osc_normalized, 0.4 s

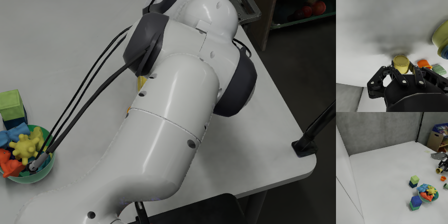R 622 -244 33, 12 53 -84, -97 24 1, 53. Camera -251 -8 1152, 55 -19 -81, -32 -95 0

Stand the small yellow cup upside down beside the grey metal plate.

[0.001, -0.017, 0.133, -0.106, 0.031, -0.002, 0.70]
